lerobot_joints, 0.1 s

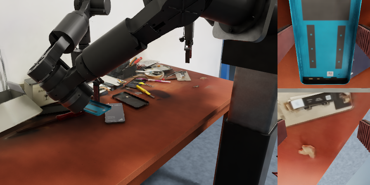R joints -66 65 105 -112 45 136 9, 414 -344 85, -4 -4 -100, 42 -91 2, 86. L joints 47 63 -65 -101 -57 112 -70, 420 357 61, 0 0 -100, 13 -99 0, 76. Camera -282 869 478, 61 -69 -40, -75 -66 0
{"right_j1.pos": -65.5, "right_j2.pos": 65.3, "right_j3.pos": 104.8, "right_j4.pos": -112.5, "right_j5.pos": 45.5, "right_j6.pos": 136.3, "right_j7.pos": 9.3, "right_grip.pos": 100, "left_j1.pos": 47.2, "left_j2.pos": 62.8, "left_j3.pos": -64.8, "left_j4.pos": -101.5, "left_j5.pos": -56.7, "left_j6.pos": 112.0, "left_j7.pos": -70.3, "left_grip.pos": 89}

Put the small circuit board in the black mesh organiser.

{"right_j1.pos": -62.5, "right_j2.pos": 68.3, "right_j3.pos": 91.6, "right_j4.pos": -113.9, "right_j5.pos": 45.8, "right_j6.pos": 133.4, "right_j7.pos": 5.8, "right_grip.pos": 100, "left_j1.pos": 47.4, "left_j2.pos": 62.6, "left_j3.pos": -65.0, "left_j4.pos": -101.4, "left_j5.pos": -56.6, "left_j6.pos": 111.9, "left_j7.pos": -70.1, "left_grip.pos": 87}
